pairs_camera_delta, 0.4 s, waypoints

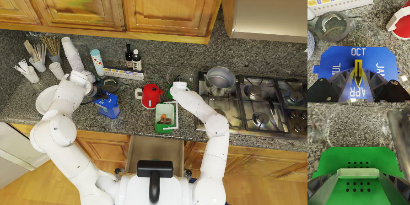R 183 -89 1353, 13 -8 99, 99 6 -13, 64. L -302 -35 1146, 18 18 97, 89 38 -24, 12. Camera 1113, 1 -55 -83

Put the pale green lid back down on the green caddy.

R: position x=+0 y=+0 z=+0 grip=-41 | L: position x=+0 y=+7 z=+10 rotation rx=-0.1 ry=+0.1 rz=+0.0 grip=-12
